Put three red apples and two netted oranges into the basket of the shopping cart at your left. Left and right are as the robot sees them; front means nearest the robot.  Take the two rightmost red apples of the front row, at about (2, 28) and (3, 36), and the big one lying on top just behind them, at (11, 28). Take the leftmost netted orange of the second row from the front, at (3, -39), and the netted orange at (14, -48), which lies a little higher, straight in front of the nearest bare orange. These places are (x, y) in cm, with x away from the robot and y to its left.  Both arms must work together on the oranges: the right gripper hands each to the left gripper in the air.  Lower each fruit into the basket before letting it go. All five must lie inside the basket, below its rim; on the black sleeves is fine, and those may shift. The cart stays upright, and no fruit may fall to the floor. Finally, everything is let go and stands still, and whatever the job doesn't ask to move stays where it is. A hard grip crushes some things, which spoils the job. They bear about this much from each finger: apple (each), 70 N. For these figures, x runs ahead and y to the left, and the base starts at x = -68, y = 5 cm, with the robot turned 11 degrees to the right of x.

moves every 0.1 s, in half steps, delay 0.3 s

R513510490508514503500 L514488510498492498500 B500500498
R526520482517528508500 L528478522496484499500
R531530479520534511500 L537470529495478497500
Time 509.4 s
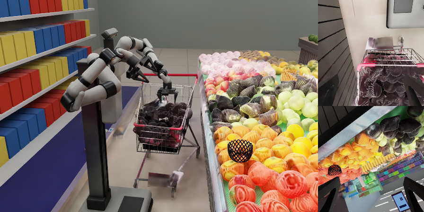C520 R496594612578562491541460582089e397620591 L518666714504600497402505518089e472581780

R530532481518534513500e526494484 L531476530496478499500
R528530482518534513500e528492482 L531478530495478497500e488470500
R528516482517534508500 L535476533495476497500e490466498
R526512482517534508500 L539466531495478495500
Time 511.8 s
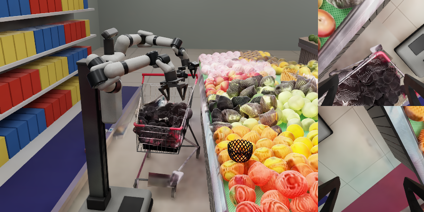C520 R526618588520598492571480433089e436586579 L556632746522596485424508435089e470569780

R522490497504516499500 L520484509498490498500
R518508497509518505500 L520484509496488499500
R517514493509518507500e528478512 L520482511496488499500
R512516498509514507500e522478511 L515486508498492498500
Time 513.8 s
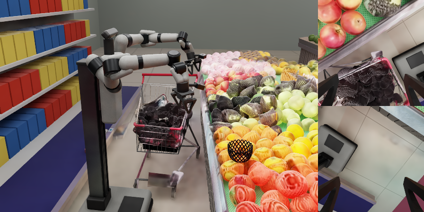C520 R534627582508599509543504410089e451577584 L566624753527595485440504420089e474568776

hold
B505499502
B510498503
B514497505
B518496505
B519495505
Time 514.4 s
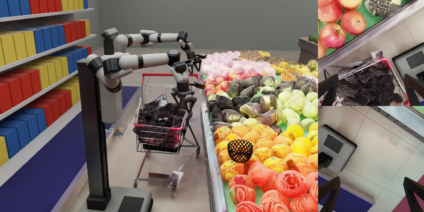C520 R535627582509599509543504410089e452576584 L567624753527595485440504420089e475568776

B519495505
B519494505
B519495505
B519495505
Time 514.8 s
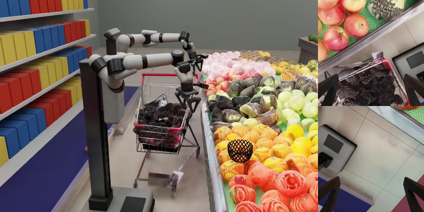C520 R541627582508599509544504411089e457576583 L570624753528595485441504420089e478568775

B519495505
B519495505
B519494505
B519494505
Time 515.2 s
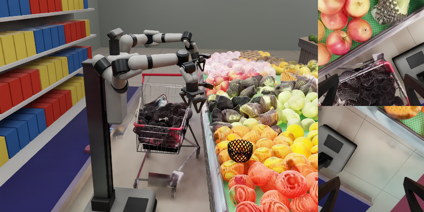C520 R546627581508599509545504411089e463576581 L574624753528595485442504419089e482568774

B519495505
B519495505
B519495505
B519495505
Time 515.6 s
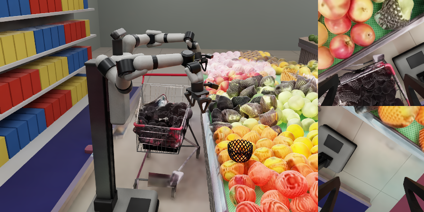C520 R552627581508599509546504411089e469576580 L578624753528595486442504418089e486568773

B519495505
B519495505
B519495505
B519494505
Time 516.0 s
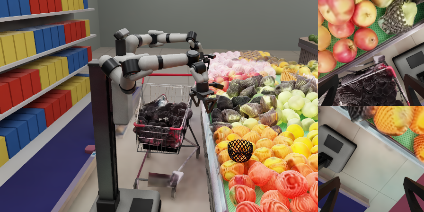C520 R558627580508599509547504412089e475576579 L582624753528595486443504418089e490568772

B519494505
B519494505
B519495505
B519495505
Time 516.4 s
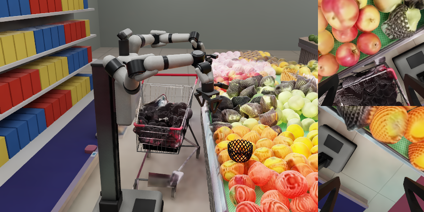C520 R564627580508599509548504412089e481576578 L586624753528595486444504417089e494568771

B519495505
B519495505
B519495505
B519495505
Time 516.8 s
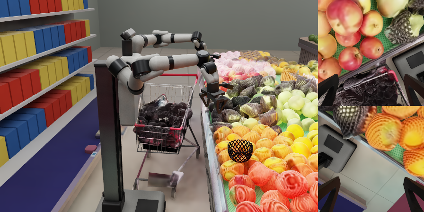C520 R570627580508599509549504413089e487576576 L590624752528595486445504417089e497568769

B519495505
B519495505
B519495505
B519494505
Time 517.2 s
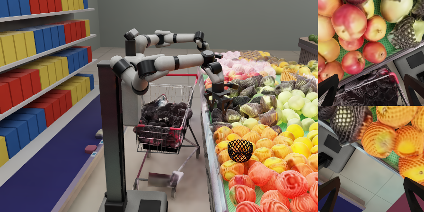C520 R576627580508599509550504414089e493576575 L594624753528595487446504416089e501568768

B519494505
B519494505
B519495505
B519495505
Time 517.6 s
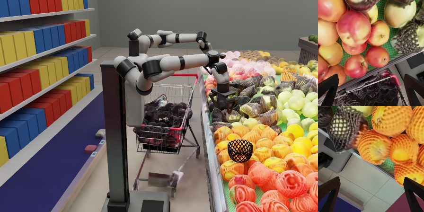C520 R581627579508599509551504414089e498576574 L599624752529595487447504415089e505568768

B519495505
B519495505
B519495505
B519495505
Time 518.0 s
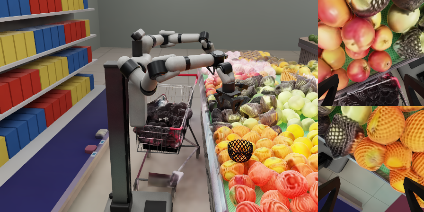C520 R587627579508599509552504415089e504576573 L603624753529595487448504415089e509568767

B518495506
B518495505
B518494505
B519494505
